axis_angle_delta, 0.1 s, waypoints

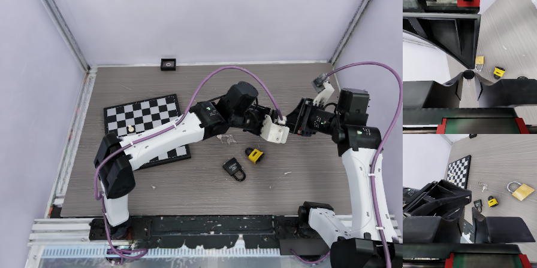R 247 -207 276, 61 65 -45, 31 -72 -61, 19. L 264 -177 261, 15 -86 -49, -73 24 -64, 26. Camera -172 12 953, 49 2 -87, 0 -100 -3

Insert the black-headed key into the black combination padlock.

right position: 0.9 0.6 -1.1; rotation: -0.88 0.42 0.20 0.3; gripper: 1.9
left position: 0.0 0.0 -0.2; rotation: 0.70 0.58 0.42 1.1; gripper: 0.0
